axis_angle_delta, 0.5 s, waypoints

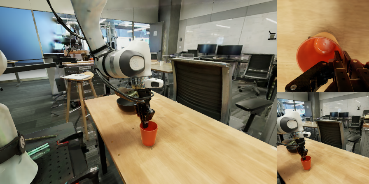R 461 -20 70, 0 -14 -99, -1 99 -14, 6. Camera 186 -418 395, 49 80 -33, 85 -52 0

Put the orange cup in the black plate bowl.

position: 0.5 1.9 5.9; rotation: 0.01 -0.77 0.64 0.1; gripper: 0.0
